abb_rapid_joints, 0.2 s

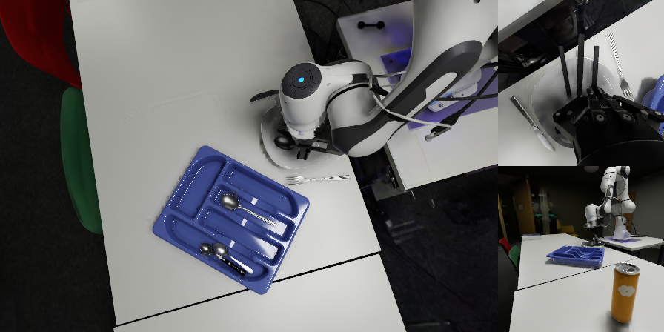R joints 15 16 -4 -144 21 148 23, 397 92 44, -21 12 -97, 50 87 0, 11. Camera 626 272 817, -7 -21 -97, -96 26 1
MoveAbsJ [15.2,16.4,-4.2,-144.0,20.7,148.4,22.7], vmax, fine, tool0;
g_MoveTo 11.1;

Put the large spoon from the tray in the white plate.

MoveAbsJ [15.4,14.8,-4.6,-144.5,19.9,147.4,23.3], vmax, fine, tool0;
g_MoveTo 22.6;
